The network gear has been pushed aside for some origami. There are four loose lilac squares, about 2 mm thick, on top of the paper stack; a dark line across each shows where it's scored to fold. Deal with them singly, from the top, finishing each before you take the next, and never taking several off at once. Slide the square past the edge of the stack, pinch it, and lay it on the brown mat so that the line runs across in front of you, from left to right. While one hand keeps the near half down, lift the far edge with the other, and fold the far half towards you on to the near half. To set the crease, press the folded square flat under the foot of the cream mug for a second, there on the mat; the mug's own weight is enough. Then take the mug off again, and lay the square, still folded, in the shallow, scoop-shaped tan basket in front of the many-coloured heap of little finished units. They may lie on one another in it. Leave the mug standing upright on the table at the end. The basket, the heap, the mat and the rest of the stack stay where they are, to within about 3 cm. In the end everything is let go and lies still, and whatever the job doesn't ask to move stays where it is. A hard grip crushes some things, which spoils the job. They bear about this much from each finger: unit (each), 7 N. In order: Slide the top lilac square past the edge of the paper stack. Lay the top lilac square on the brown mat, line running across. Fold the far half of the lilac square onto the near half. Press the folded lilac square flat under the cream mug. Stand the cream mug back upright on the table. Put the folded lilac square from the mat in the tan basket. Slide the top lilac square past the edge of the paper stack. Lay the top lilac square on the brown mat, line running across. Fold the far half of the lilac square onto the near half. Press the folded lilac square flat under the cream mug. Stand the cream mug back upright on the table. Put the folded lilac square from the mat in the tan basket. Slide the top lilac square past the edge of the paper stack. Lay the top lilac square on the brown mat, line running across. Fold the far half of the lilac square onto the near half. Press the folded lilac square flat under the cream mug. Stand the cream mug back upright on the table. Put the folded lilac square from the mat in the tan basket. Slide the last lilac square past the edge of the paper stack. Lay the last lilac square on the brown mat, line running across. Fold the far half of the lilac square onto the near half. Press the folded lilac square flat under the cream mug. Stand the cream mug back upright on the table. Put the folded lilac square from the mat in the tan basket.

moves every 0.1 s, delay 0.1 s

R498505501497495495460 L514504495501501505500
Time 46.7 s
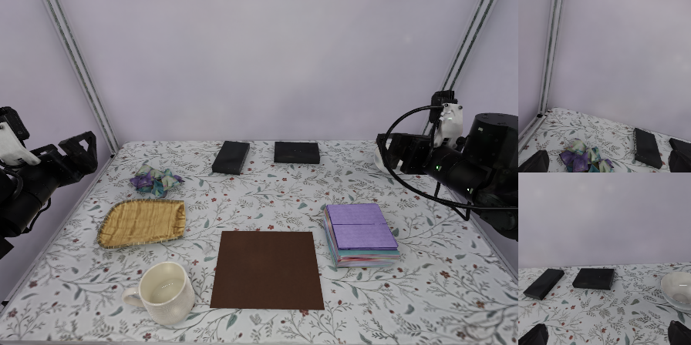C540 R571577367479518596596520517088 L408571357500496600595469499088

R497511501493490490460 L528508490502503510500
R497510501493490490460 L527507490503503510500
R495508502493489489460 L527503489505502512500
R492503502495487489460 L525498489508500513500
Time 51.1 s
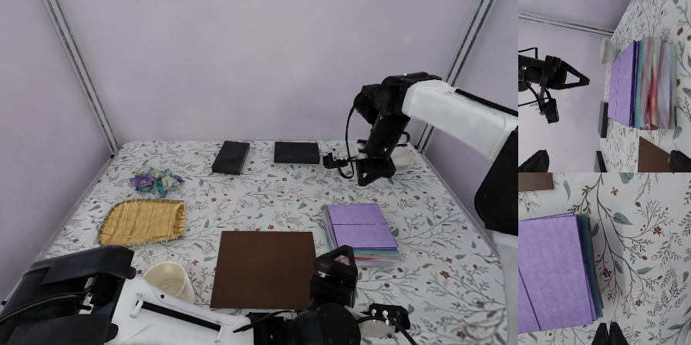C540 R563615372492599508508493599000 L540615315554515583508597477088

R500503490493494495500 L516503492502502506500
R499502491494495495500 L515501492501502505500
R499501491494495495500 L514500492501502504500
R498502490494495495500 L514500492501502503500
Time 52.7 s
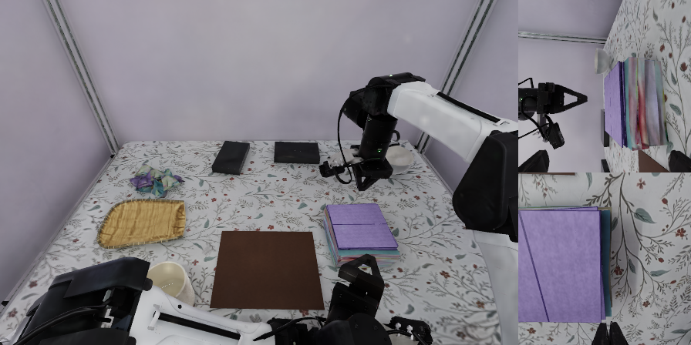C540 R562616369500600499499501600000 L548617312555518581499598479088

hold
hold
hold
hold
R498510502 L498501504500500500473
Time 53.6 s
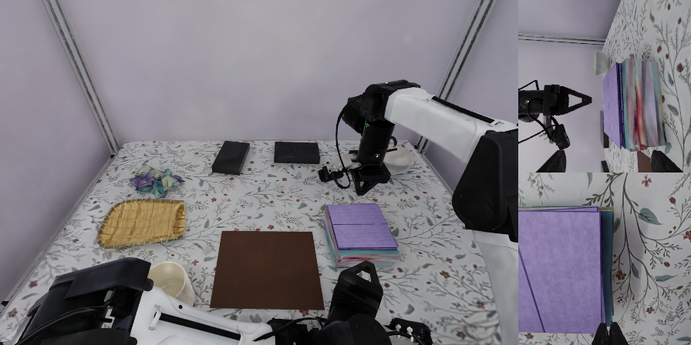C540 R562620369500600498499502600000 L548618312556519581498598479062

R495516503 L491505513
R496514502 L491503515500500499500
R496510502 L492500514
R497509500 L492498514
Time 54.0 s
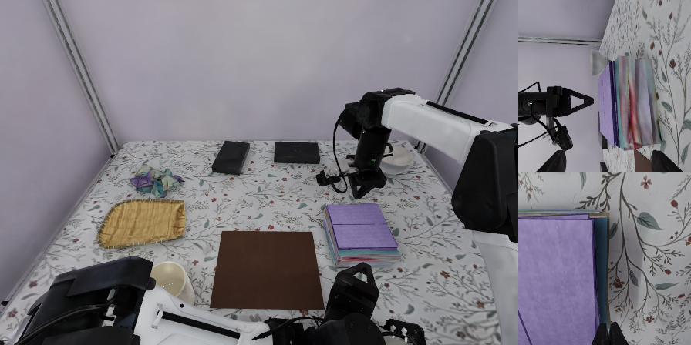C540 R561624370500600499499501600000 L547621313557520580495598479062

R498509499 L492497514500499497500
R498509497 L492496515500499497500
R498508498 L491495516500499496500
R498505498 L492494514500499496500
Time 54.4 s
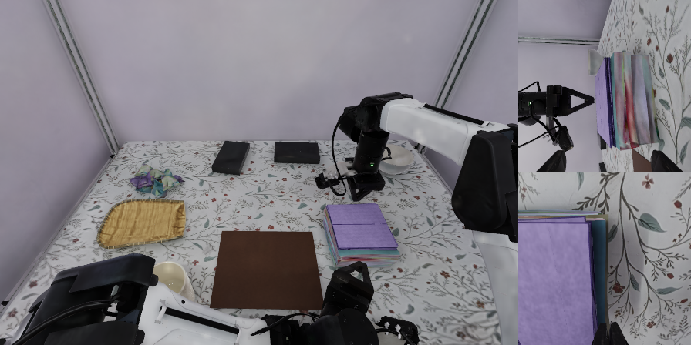C540 R561627370500600499499501600000 L546622314557520580495598479062

R498502499 L493493512500499496500
R497500499 L494490509500499496500
R498500498 L495490508500499497500
R498499498 L494491508500499497500
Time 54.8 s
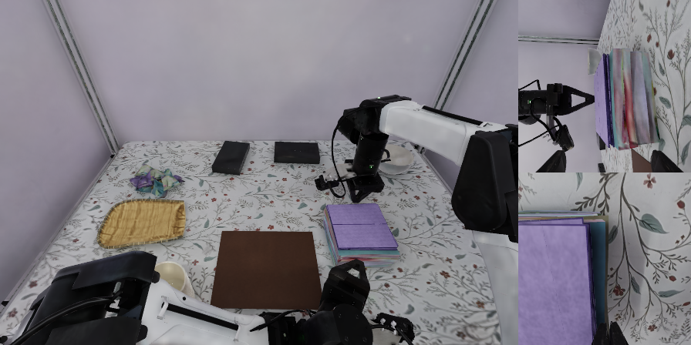C540 R561628370500600499499501600000 L546623316557520579495598479062

R498499498 L494491508501499497500
R498498498 L495490508501499497500
R498496499 L497487505501499496500
R499495500 L500484502500499496500
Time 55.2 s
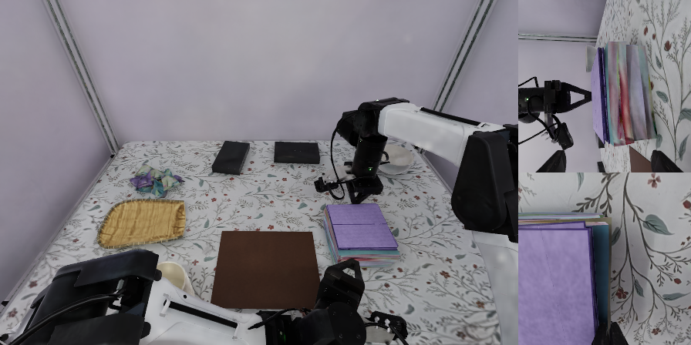C540 R561629369500600498501502600000 L544625318557520580494598479062

R499494500 L501486499500500497500
R499494500 L501490499
R499495500 L500497499
R499495500 L500502499
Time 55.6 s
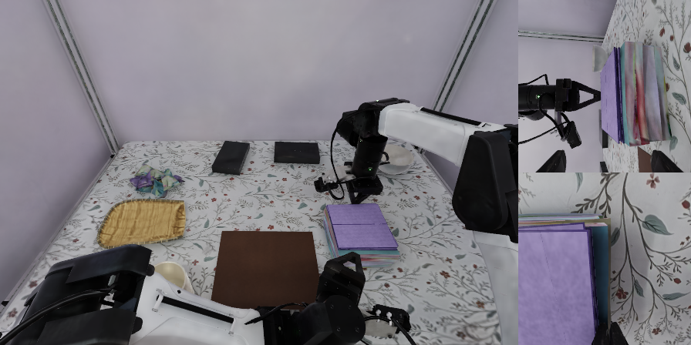C540 R561629369500600499501501600000 L544620318557518580498598479062

R500497500 L500504499
L500504499
L500504499
L500504499
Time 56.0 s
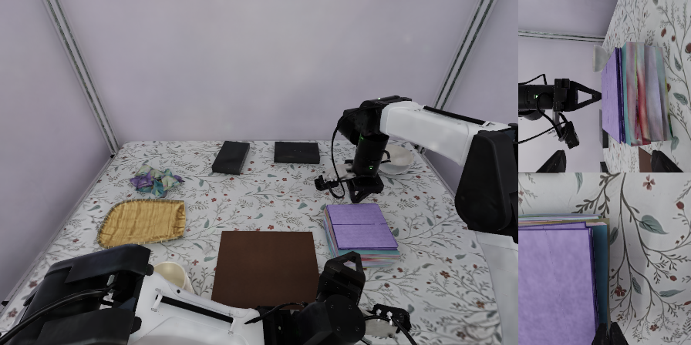C540 R561628369500600500501500600000 L544620318557518580498598479062

L500504499
L500504499
L500504499
L500503499
R500501500500500500514 L500503499
R500501500500500500508 L500503500
R500500500500500500506 L500503500
L500503500
L500503500
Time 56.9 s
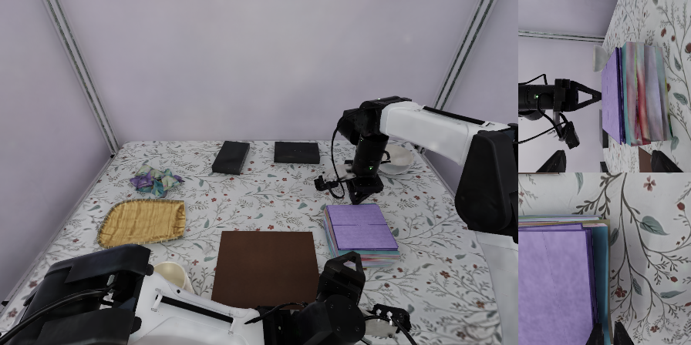C540 R561628369499600500501500600006 L544620318557518580498598479062

L500503500
L500502500
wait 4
R500495500
R500491500
R500493500
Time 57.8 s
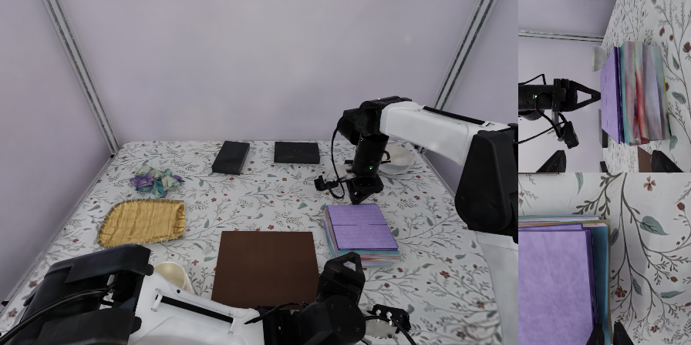C540 R561628369499600499501501600006 L544620318557518580498598479062

R500495501
R500499502
R500501501
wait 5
R500502501
R500502501
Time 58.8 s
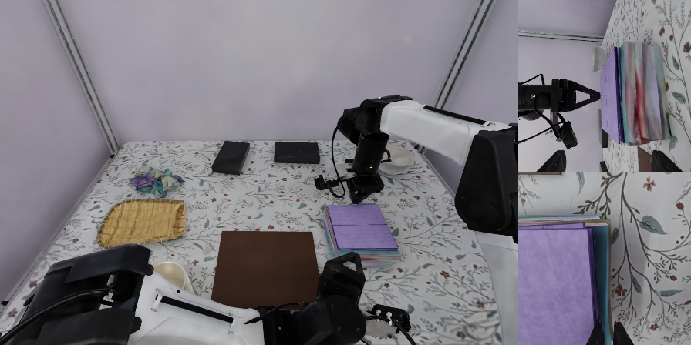C540 R561627369499600500501500600006 L544620318557518580498598479062

R500502500
hold
hold
hold
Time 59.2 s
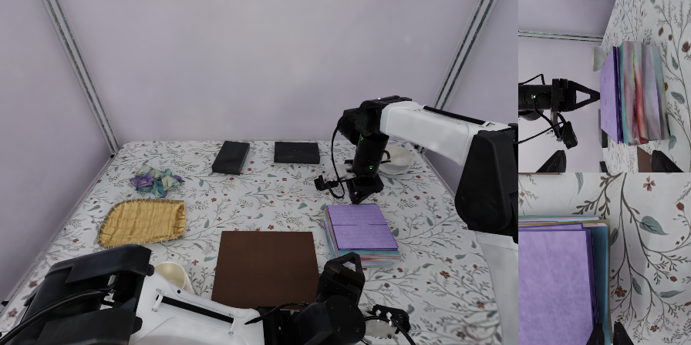C540 R561628369499600500501500600006 L544621318557519580497598479062

hold
hold
R500500500500500500540
R500500500500500500540
R500500500500500500540
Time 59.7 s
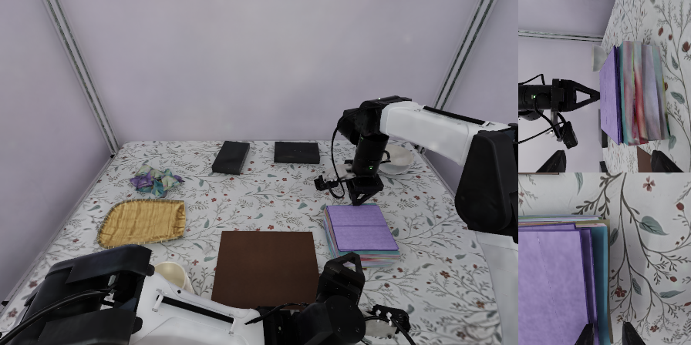C540 R561628370499600500501500600031 L544621318557519580497598479062

R501501499499500500540
R501500499499500500535
R501500499499500500518
hold
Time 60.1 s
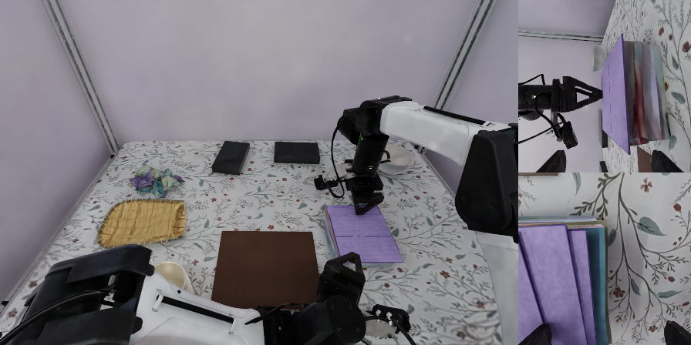C540 R561628370499600500501500600083 L544621318557519580498598479062

hold
hold
hold
hold
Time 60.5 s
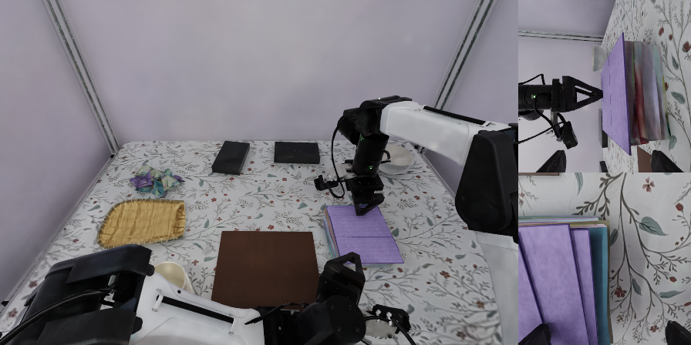C540 R561628369499600500501500600084 L544621318557519580498598479062

hold
hold
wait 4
R499490502 L505506505
R500480503 L511512509
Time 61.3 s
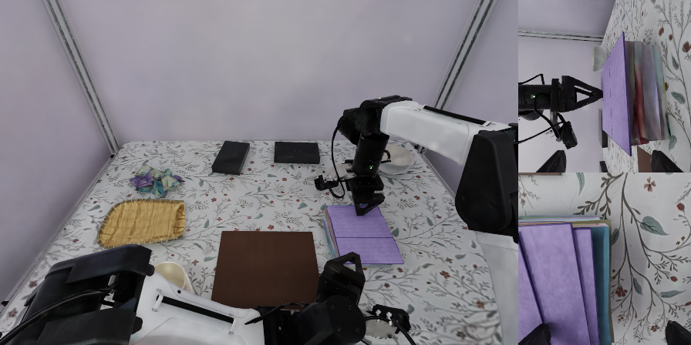C540 R561627369499600500501500600084 L544621318557518580498598479062

R500473503 L513515512500501500500
R501476500 L511515514
R502486495495500498500 L508510515
R503496493493500498500 L508503512
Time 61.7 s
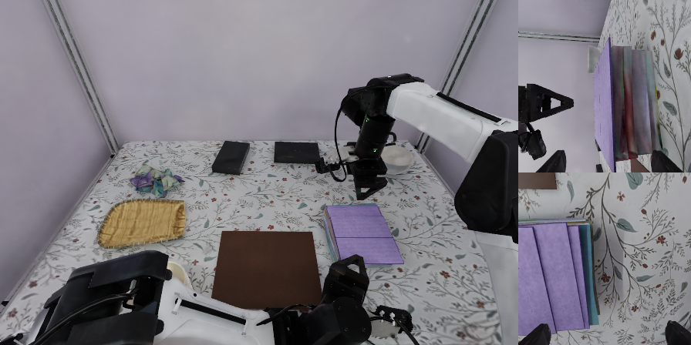C540 R560615372497600506501494600084 L547626320556519581497598479062

R503504493493500498500 L507500508
R503508494494500498500 L507500507500503500500
R502511495494500498500 L507501508500503501500
R501511497495500498500 L507501511
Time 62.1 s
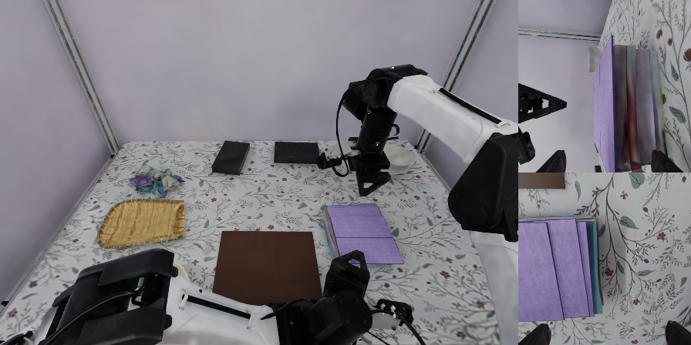C540 R560612371498600504501496600084 L549626323556518581499598479062

R501511499496500499500 L506502511
R501512499497500499500 L506504510501502502500
R501510499 L506505510501503503500
R501508500 L505506508501503503500
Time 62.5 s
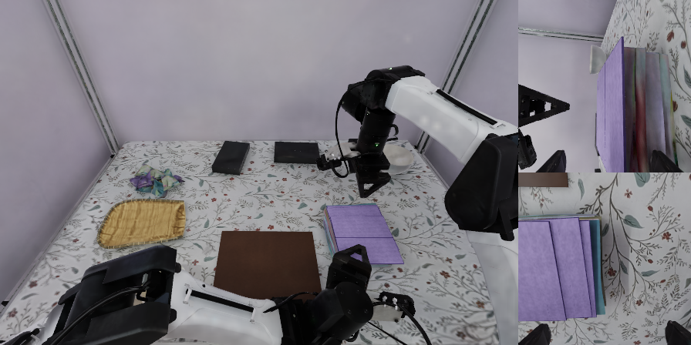C540 R560613371498600502501498600084 L551625325556517581501598479062

R500507500 L503505506501503503495
R500506500 L502503505500502503495
R500503501 L502502503500502503495
R500501502 L502502502500502502495
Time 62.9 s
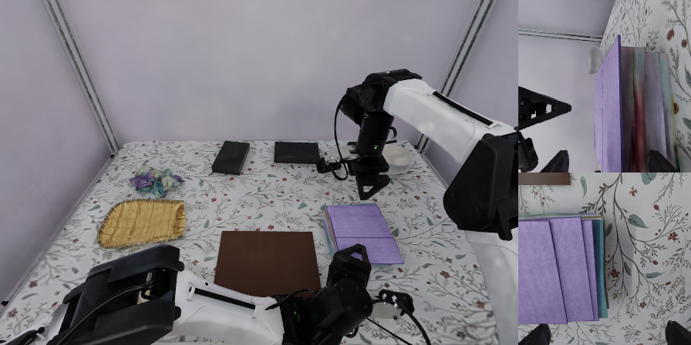C540 R560615370499600499501501600084 L551625327557517581500598479057

R500499502 L502503502500502502495
R500499502 L501503502500502502495
L500503502500501502495
L500502502500501502495
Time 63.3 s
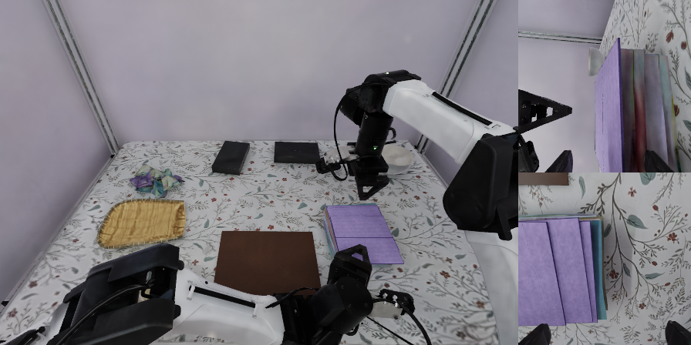C540 R560615371499600500501500600084 L552626327557518580499598479050

L500501500500500501495
L500500499500500500495
L500500499500500500495
L500499500501500500495
